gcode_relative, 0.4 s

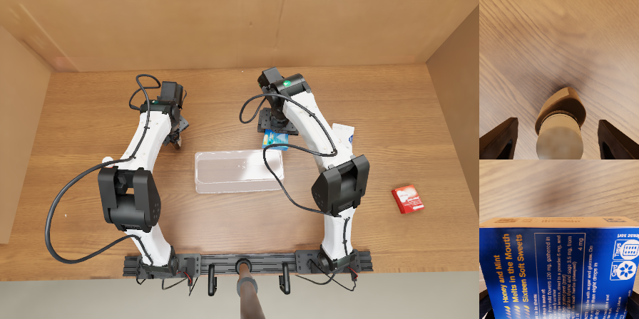R 403 -102 152, 5 -3 -100, -16 -99 2, 77. L 429 252 104, 21 24 -95, 72 -70 -2, 59. Camera 52 27 912, 32 -1 -95, -3 -100 0

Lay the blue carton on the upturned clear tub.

T1 G91 G1 X-34.5 Y44.4 Z5.3 A-0.5 B0.8 C4.4 S73.2
T2 G91 G1 X0.0 Y0.0 Z0.0 A0.0 B0.2 C0.1 S57.8
